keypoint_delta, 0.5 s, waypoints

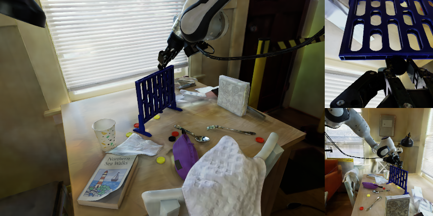R -13 241 853, -47 81 34, -59 0 -81, 29. Camera 510, -3 47 88, 100 6 0

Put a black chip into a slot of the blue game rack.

R498497501483499478517500524
